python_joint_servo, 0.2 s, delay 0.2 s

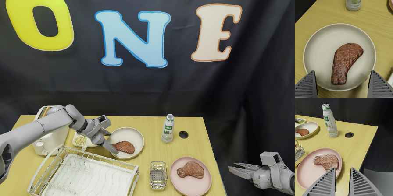R joints -101 -63 48 -103 50 -35 45, 447 -439 164, 60 44 -66, 49 -86 -13, 30. L joints -23 44 91 -72 -45 32 -42, 634 130 69, 21 -46 -86, -91 -41 0, 116. Camera 0 -22 963, 75 -3 -66, -1 -100 3
right.servo_j([-1.767, -1.105, 0.831, -1.805, 0.874, -0.603, 0.790])
right.gripper.move(0.030)
left.servo_j([-0.404, 0.765, 1.590, -1.259, -0.781, 0.557, -0.739])
left.gripper.move(0.116)

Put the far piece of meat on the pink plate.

right.gripper.move(0.032)
left.servo_j([-0.378, 0.755, 1.551, -1.190, -0.718, 0.518, -0.813])
left.gripper.move(0.117)
